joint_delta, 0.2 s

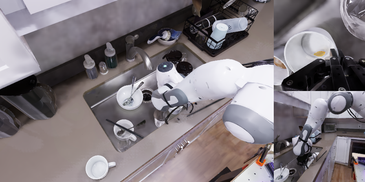R joints 21 54 -18 -101 12 145 35, 599 11 -101, -12 -14 -98, 57 80 -18, 6. Camera 288 442 841, 44 -30 -85, -56 -83 0

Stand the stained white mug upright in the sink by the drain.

R499507499507499504503495
